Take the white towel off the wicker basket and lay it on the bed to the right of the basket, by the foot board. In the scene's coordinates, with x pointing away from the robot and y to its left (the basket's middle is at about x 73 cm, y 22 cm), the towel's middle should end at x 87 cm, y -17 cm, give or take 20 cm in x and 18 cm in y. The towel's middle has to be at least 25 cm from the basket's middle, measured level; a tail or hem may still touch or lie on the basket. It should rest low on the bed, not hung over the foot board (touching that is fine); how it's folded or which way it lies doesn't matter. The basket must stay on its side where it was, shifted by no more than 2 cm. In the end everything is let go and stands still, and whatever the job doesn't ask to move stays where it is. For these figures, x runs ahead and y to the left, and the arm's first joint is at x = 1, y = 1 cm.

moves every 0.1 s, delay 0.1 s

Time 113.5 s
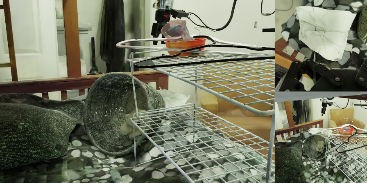C513 R526524598490599506449500414089e632441526

hold
hold
hold
hold
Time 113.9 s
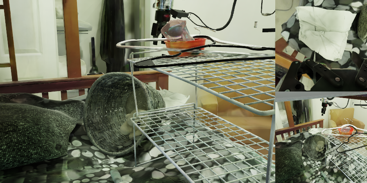C513 R526524598490599506449500414089e632441526

done
